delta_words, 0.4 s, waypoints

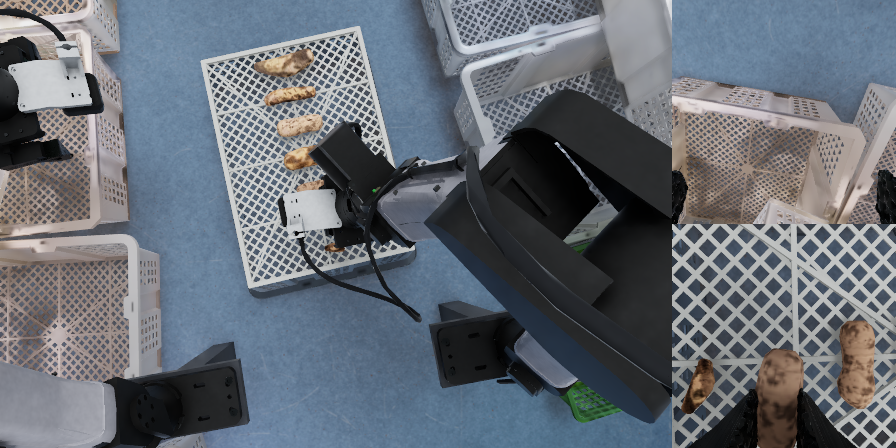R -9 652 73, -39 92 -2, -19 -6 98, 20. L -361 524 180, 0 100 4, 27 3 -96, 93. Camera 862, 1 100 9, 100 -1 0

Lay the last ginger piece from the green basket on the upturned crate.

R left 21 down 22 away 8 tipaway 2 ccw 1 tipleft 3 close 20 L left 15 up 5 near 5 tipnear 3 cw 3 open 1
